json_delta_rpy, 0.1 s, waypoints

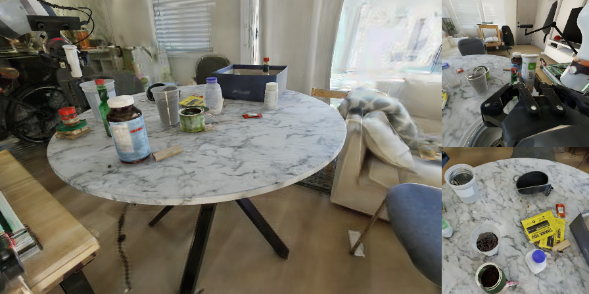R 369 138 210, -17 -94 -29, -99 17 1, 29. Camera 82 -643 284, 69 55 -47, 60 -80 -4

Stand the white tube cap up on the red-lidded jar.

{"arm": {"position": {"x": -51.5, "y": 23.2, "z": -56.1}, "rotation": {"roll": -18.5, "pitch": 1.6, "yaw": 14.5}, "grip": 0.15}}
